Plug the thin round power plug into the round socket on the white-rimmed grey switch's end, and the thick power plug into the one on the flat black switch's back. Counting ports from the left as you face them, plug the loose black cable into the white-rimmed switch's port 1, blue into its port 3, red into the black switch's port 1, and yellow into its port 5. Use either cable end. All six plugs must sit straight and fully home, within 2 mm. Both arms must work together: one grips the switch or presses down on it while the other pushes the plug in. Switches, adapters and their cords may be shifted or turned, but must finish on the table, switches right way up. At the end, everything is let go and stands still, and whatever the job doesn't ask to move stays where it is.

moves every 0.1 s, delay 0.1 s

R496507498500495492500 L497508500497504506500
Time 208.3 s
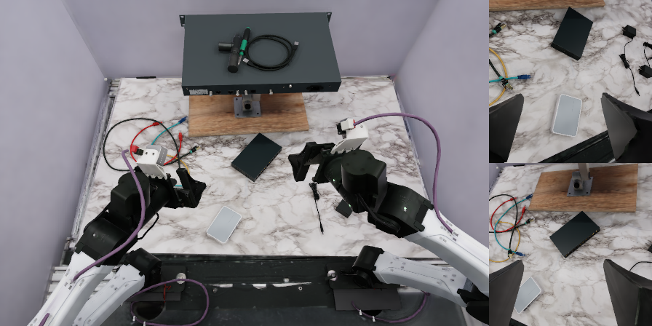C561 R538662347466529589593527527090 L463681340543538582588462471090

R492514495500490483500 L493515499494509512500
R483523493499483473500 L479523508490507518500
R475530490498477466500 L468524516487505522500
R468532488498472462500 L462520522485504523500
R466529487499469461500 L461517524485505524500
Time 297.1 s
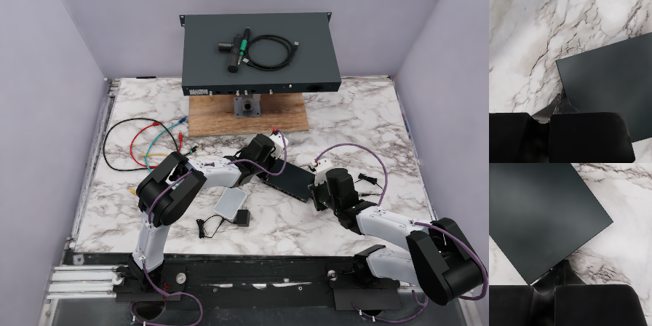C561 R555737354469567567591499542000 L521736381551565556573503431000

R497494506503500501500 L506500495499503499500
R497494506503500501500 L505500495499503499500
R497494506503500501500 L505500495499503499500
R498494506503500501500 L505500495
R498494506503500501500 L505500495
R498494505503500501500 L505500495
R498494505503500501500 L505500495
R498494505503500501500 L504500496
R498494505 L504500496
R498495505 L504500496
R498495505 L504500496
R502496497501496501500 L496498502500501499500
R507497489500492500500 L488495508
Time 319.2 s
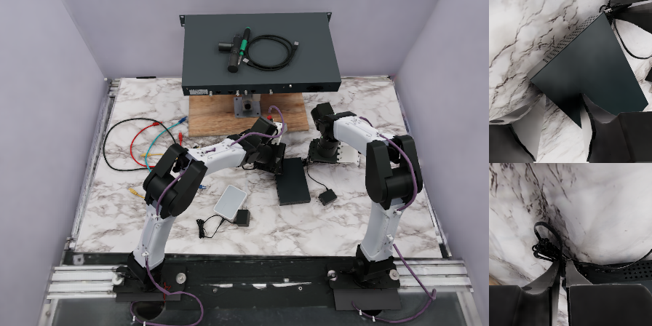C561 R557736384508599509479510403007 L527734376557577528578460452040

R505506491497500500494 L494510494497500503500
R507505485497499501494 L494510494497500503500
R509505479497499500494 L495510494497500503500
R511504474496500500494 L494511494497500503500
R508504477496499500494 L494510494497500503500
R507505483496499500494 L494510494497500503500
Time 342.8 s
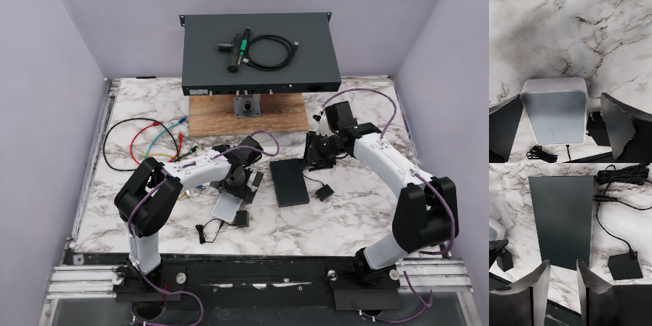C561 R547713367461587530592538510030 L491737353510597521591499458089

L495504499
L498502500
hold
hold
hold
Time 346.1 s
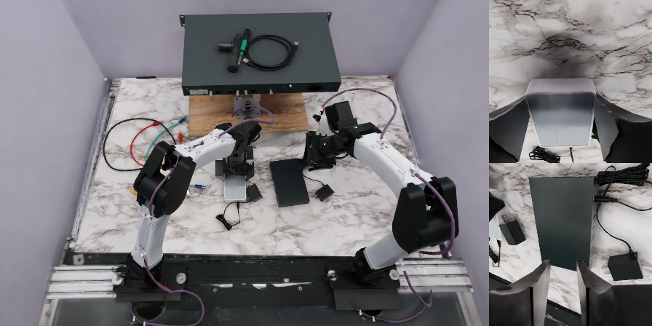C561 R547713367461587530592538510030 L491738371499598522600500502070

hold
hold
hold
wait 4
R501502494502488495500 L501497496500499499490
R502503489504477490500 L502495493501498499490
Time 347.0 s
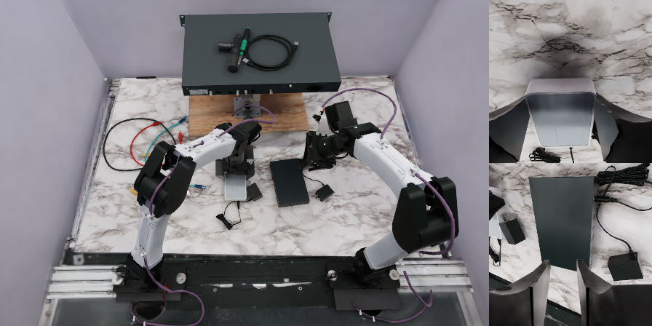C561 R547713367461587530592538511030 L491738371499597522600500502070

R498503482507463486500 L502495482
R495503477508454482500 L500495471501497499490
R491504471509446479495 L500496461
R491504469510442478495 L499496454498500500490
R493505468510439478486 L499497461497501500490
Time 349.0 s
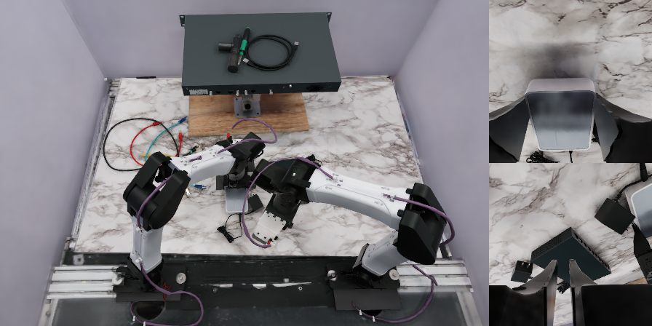C561 R525715331491600500409492540013 L492738361499596528600499505070

R467516488510473490500 L496503488494501501490
R460513491511474492500 L496504488494501501490
R456509493512476495500 L496503488494501501490
R455508493512477496500 L496504488495501501490
R461511496510481496500 L496503488495501501490
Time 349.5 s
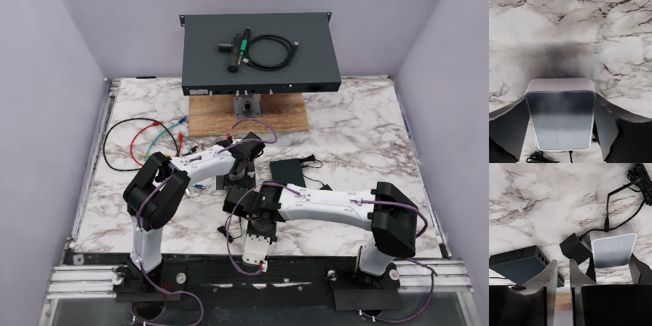C561 R507721325496600508401496510013 L492738361499596528600499504070

R467514499508485497500 L496503488495501501490
R477519505506490496500 L496504490495501501490
R483523509504494496500 L497503491495501501490
R488522509503496495500 L497504491495501501490
R492519508502497495500 L497503491495501501490
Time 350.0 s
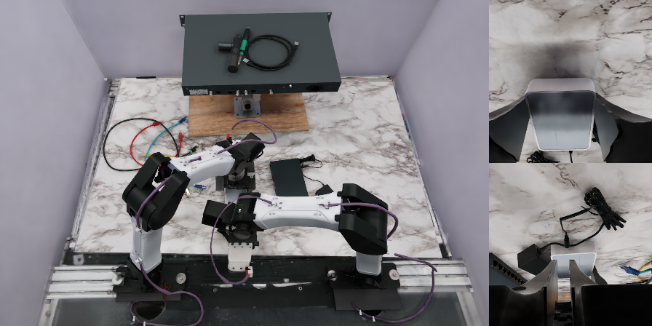C561 R496729326496599512400497499013 L492738360499596528600499504070

R498510506502497496500 L497503491495501501490
R503503504502498496500 L497503491495501501490
R505500502502498496500 L497503491495501501490
R506500502502498496500 L497503491495501501490
R507500502502498496500 L497503491495501501490
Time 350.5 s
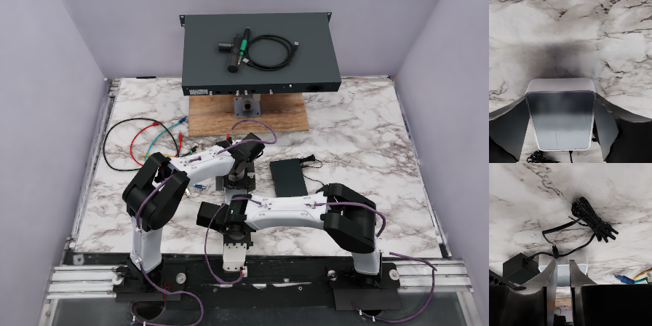C561 R493731326496599513400496498013 L492738360499596528600499504070

R509501502502498496500 L497503491495501501490
R509501501502498496500 L497503492495501501490
R508502500501499496500 L497503492495500501490
R508502499500499496500 L497503492496501501490
R508502499500500497500 L497503492496500501490
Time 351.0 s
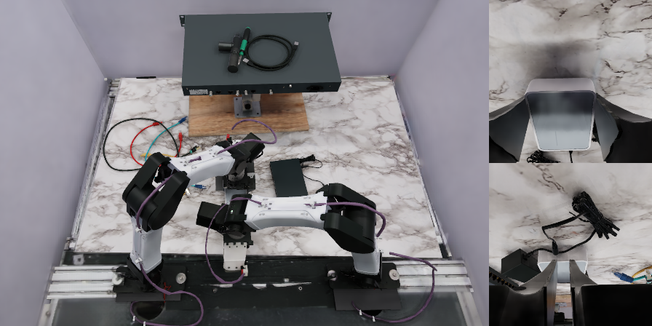C561 R494731327498599515400499496013 L492738360499596527600500504070

R506502499 L497503492496500501490
R504502498 L497503492496501501490
R503502499 L497503492496501501490
R503502499 L497503492496500501490
R502501499 L497503492496500501490
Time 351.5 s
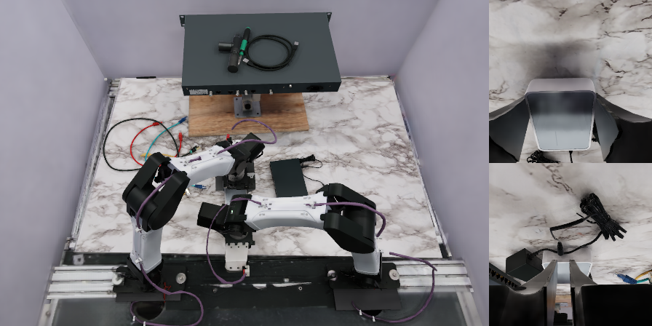C561 R495731327500599515400500496013 L492738360499596527600500504070

L497503492496500501490
L497503492496501501490
R498499500 L497503492496501501490
R498499501 L497503492496500501490
R498499500 L497503492496500501490
R498499501 L497503492496501501490
R498499500 L497503492496500501490
R498499500 L497503492496500501490
R498499500 L497503492496501501490
R498501506 L497503492496501501490
R498504513500499501500 L497503492496500501490
R498507515 L497503492496501501490
R498509516 L497503492496501501490
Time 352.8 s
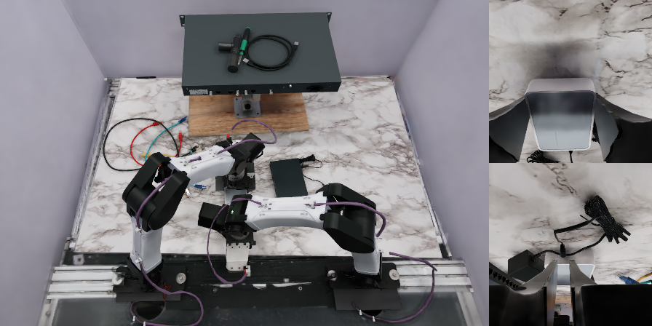C561 R495732329499599515400500496013 L492738360499596527600500504070

R499512513 L497503492496501501490
R499515509500499500500 L497503492496501501490
R500516506 L497503492496500501490
R500516506 L497503492496500501490
R499515505 L497503492496500501490
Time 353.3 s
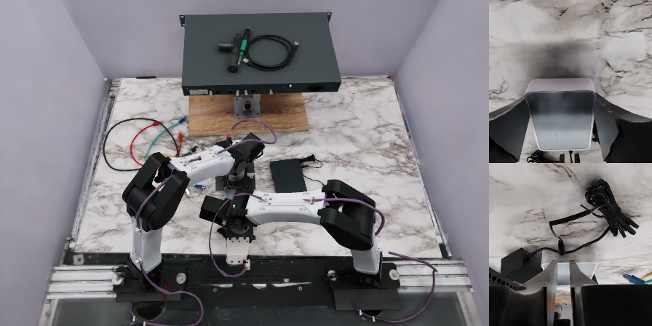C561 R495734332498599515400499497013 L492738360499596527600500504070

R499515504 L497503492496501501490
R500516503 L497503492496501501490
R501517502 L497503492496501501490
R501517502 L497503492496501501490
R502520502 L497503492496500501490
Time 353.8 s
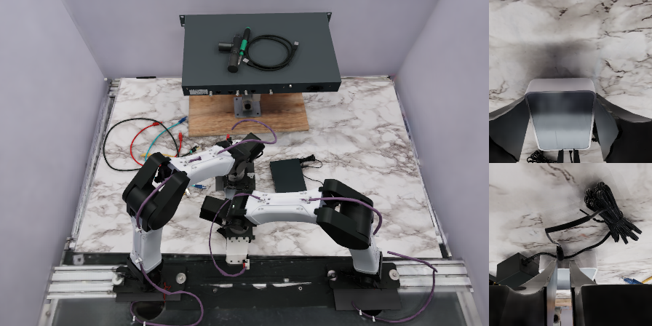C561 R495736332498599516400498497013 L492738360499596527600500504070

R503522502 L497503492496500501490
R504525502499499497500 L497503493496501501490
R503519502 L497503493496500501490
R501511503 L498503494496500501490
R502511503 L498503494497500501490
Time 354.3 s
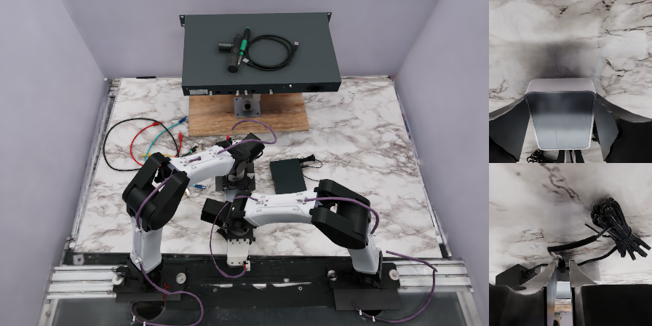C561 R495739332499599515400499496013 L492738359499596527600500504070

R502511503 L498503494497500501490
R502511503 L498503494497500501490
R502511503 L498503494497500501490
R502510503 L498503494497500501490
R501507503 L498503494497500501490
R501506503 L498503494497500501490
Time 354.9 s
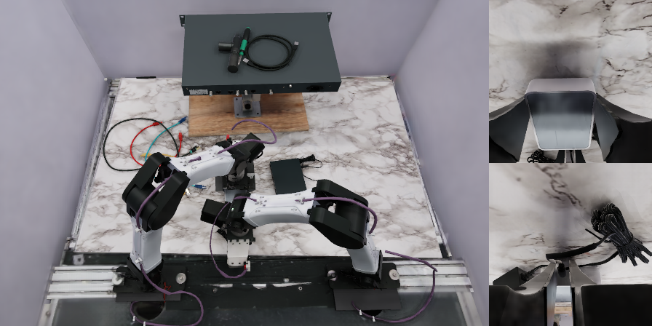C561 R495740332500599515400500496013 L492738359499596527600500504070

R501506503 L498503494497500501490
R501506503 L498503494497500501490
R501506503 L498503494497501501490
R501506503 L498503494497500501490
R501506503 L498503495497500501490
R501506503 L498503495497500501490
R501506503 L498503494497501501490
R501506503 L498503494497501501490
R501506503 L498503494497501501490
R505501498499500498500 L498503495497500501490
R508495494499501497500 L498503495497500501490
R508485491498501497500 L498503495497500501490
R506475490498502498500 L498503495497501501490
R511467486496504498505 L498503495497501501490
R515460484494508499505 L498503495497501501490
R529452485491514501509 L498503496
R542447485489519502505 L497503498
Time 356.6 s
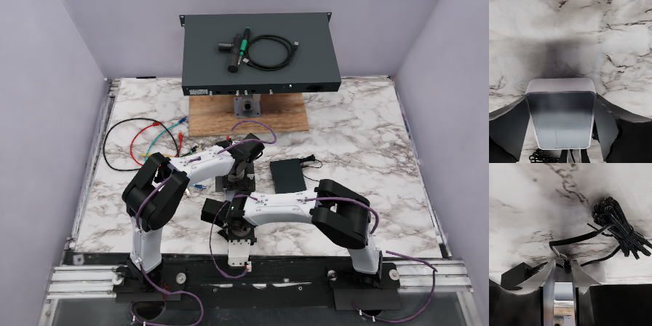C561 R498737330501599511400501499019 L492738358500597524600499505070

R551447484488521501507 L495494501
R553454486487522502500 L494486504502501503490
R547465485488519501506 L497478511503501502490
R541472485488517500500 L501469523508502500490
R531477486490513501500 L505469542512502498490
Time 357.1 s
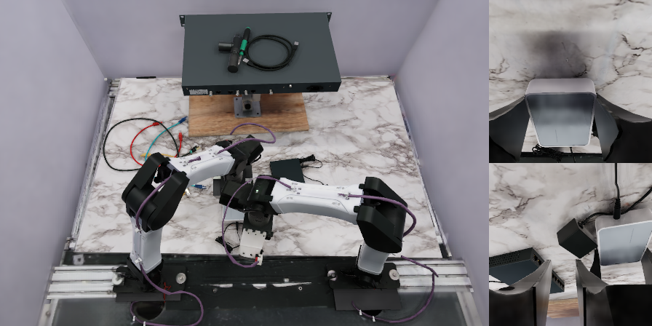C561 R514721329500600500403500523028 L488737350495599511600505503070

R523480487492510501500 L512470560516502495490
R516485488494507501500 L515475572519500494490
R511488488495504501500 L514479574520499494490
R508490489496503501500 L513482565520499494490
R507490490497503501500 L513483558520500494490
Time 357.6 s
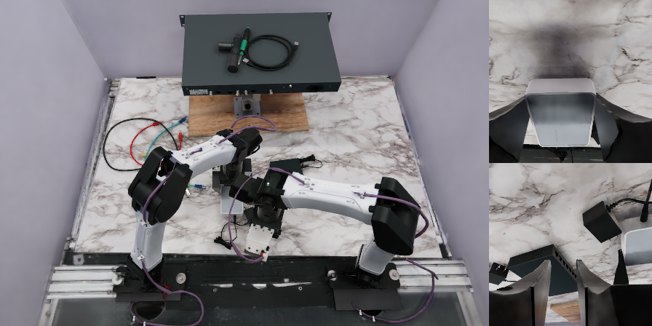C561 R517720328500600497404500528028 L489737358495599510600505502070

R506489491497503501500 L513484552520500493490
R506489491497502502500 L515486552521499493490
R505490492498502502500 L515489551521499493490
R503493494 L514492550521499494490
R502498496 L514496549521499494490
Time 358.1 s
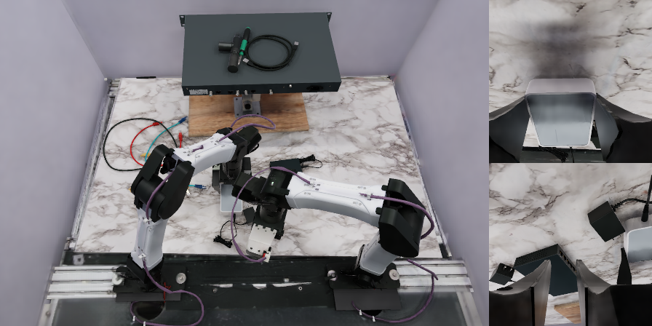C561 R519716327497600495405499530028 L488738359495600509600505501070

R500502498 L513500548520499495490
R499503499 L512500548520499495490
R498503500 L512500547520499495490
R498502500 L512500547520498495490
R499502501 L512500547520498495490
R499502501 L512500547520498495490
R499502501 L512500547520498495490
R499502501 L512500547520498495490
R499502501 L512500547520498495490
R499502501 L512500547520498495490
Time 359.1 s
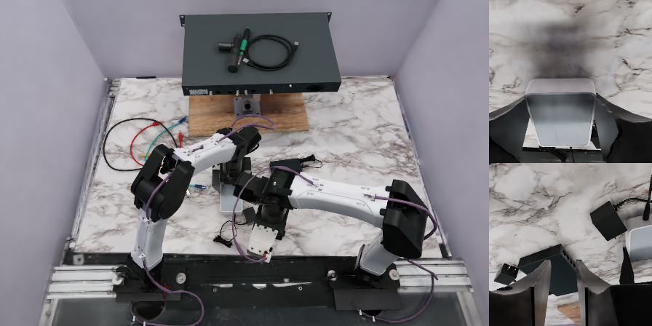C561 R519716326498600494405500531028 L488738359495599509600505501070

L512500547520498495490
L512500547520498495490
L512500547520498495490
L512500547520499495490
L512500547520499495490
R500500500 L500500500500500500490
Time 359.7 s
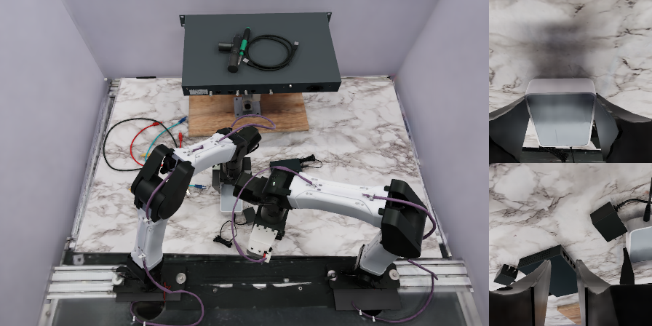C561 R519717326498600494405500531028 L488738359495600509600504501070

hold
L499500502
L499500508503500501490
L499500514507500501490
L500499518509500501490
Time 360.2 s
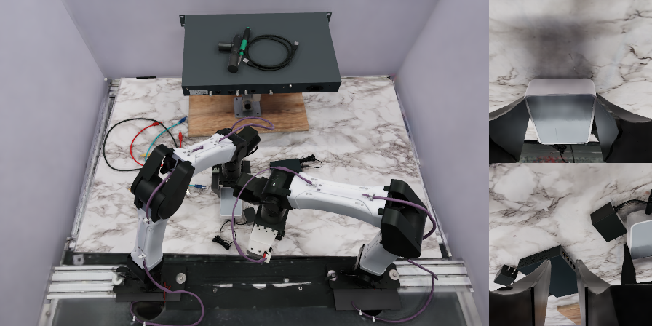C561 R519717326498600494405500531028 L488738355496600501600504501070

L501499521510500501490
L501499520509500500490
L500494519508500501490
L500488517507499501490
L501484518509499500490
L503480521512499499490
L504477521515499498490
L504474522518499497490
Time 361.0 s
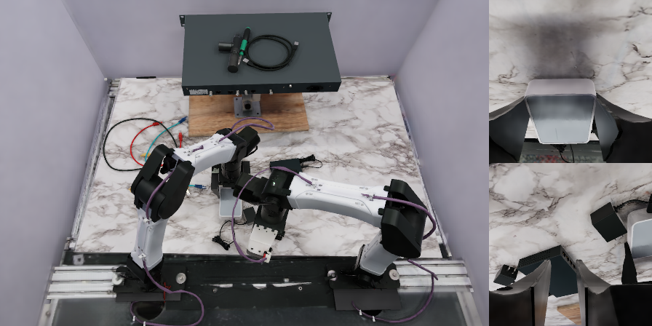C561 R519717326498600495405500531028 L488738355495600502600505501070

L504472523519499496490
L505469522519499494490
L511470528518499493490
L513472533516500493490
L515476539515500494490
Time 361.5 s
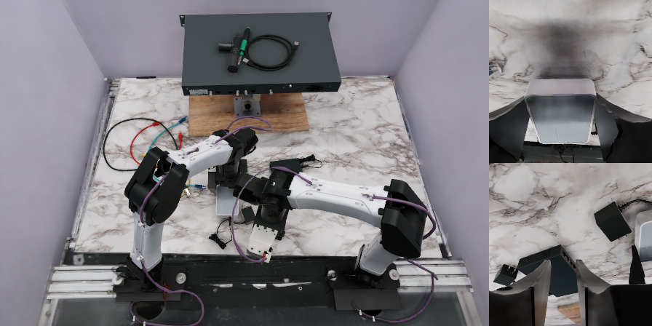C561 R519717326498600495405500531028 L485736357493599510600506502070

L517477544514500494490
L519478549514500494490
L516482549512500495490
L512483547511499495490
L511482544511499495490
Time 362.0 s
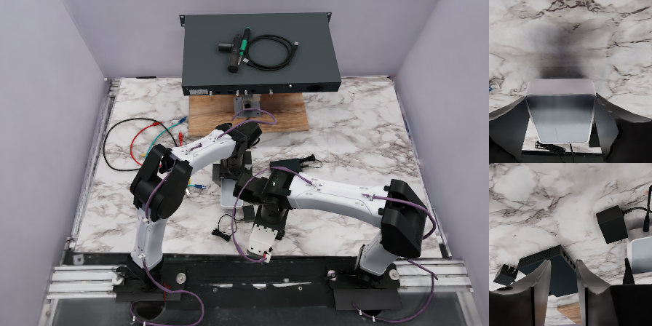C561 R519717326498600495405500531028 L489735366496599515600504501070

L509480536510499496490
L508480528510499496490
L506480523509499496490
L506480521509499496490
L505480521509499496490
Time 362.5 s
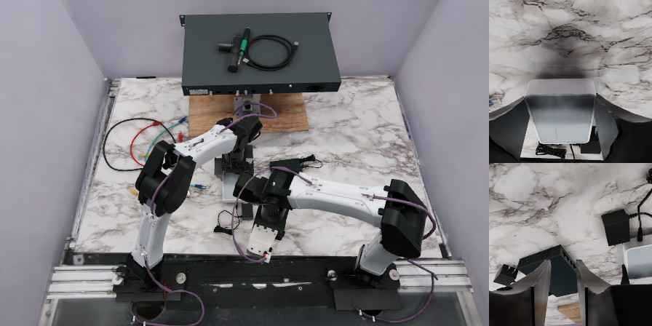C561 R519717326498600495405500531028 L490735369496599516600504502070

L505480521509500496490
L505481520508500496490
L505484516507500497490
L505488510506500497490
L504492505504500498490
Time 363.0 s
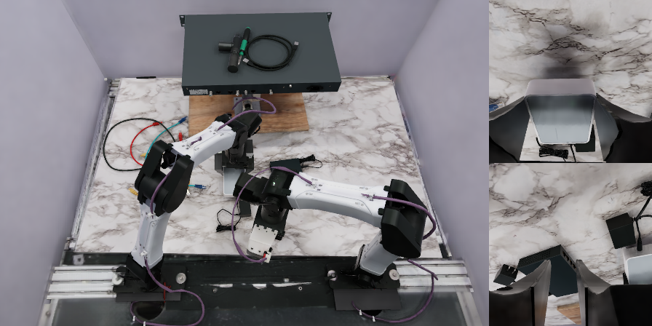C561 R519717326498600495405500531028 L491732374497598521600502502070

L503493502503500498490
L503494501
L502495500
L501498498
L500502497
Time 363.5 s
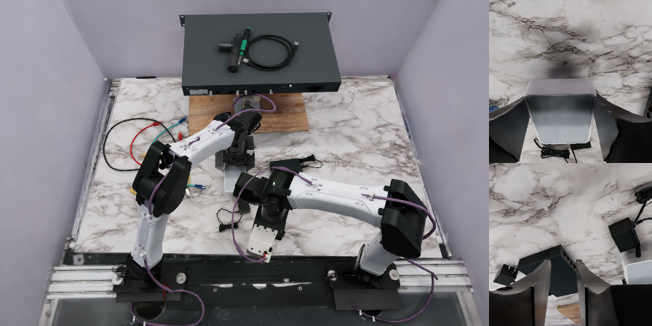C561 R519717326498600495405500531028 L491730375500597525600500503070

L500504497
L499504496
L499504496
L499504496
L499504497
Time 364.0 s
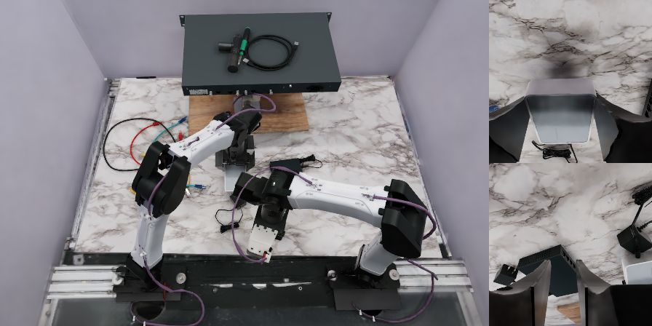C561 R519717326498600495405500531028 L491730376500597525600500503070

L498504497
L498504497
R506499502498510501500 L506504494497499501490
R512497505496519501500 L514505491496498501490
R523494513494532502500 L523505492495498501490
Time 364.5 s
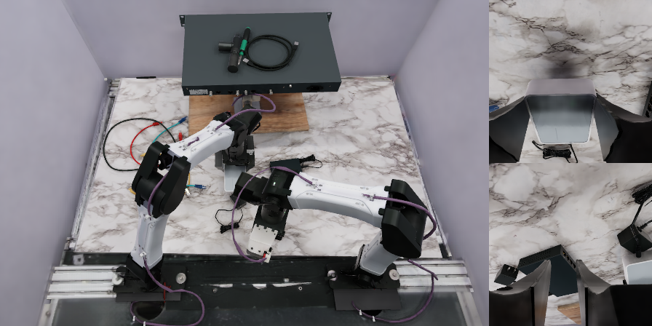C561 R520717326497600495406499534029 L492730375500597525600500503070

R532493520492541504500 L531505493495499501490
R538492526491551505500 L533505498497500501490
R540491527491556506500 L529505498
R531493524491560508500 L518504498
R523496522490563509500 L510504500
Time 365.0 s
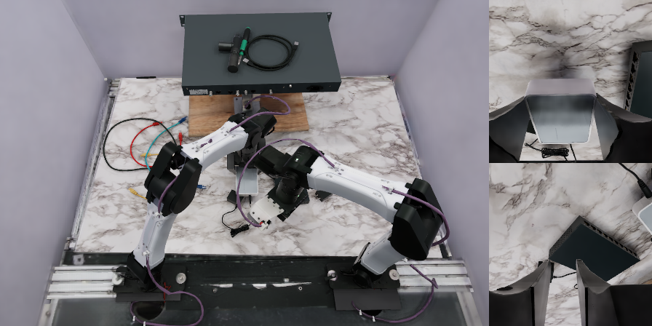C561 R533713339487599495441496581029 L502730373500597523600500502070

R514498520490565511500 L503504501
R507500521491566513500 L501504502
R503500523491567515500 L502504502
R502499525492567516500 L502503503
R503499526491567518500 L502503502
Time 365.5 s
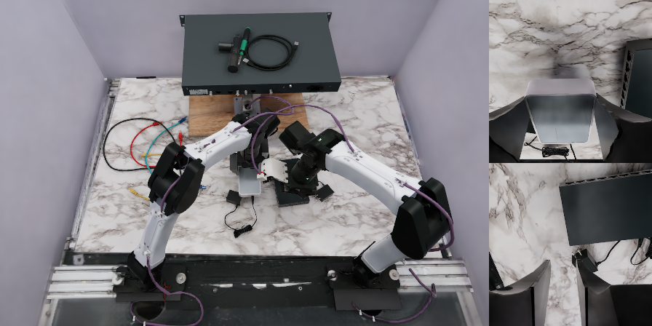C561 R541712346475597501516503599029 L503730373499598522600500503070

R504498528491567519500 L501503501
R506497528491565521500 L500502500
R508497528492564522500
R508497526493559521500
R509497524494554521500
